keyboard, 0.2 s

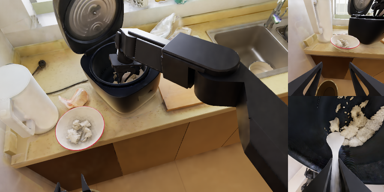R -80 602 483, -19 96 -20, 93 24 28, 16. L -227 683 138, -33 24 91, 94 0 34, 70. Camera 773, 0 83 56, 100 0 0

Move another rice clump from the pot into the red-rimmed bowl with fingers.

R> a4 f2 w1 i3 x16
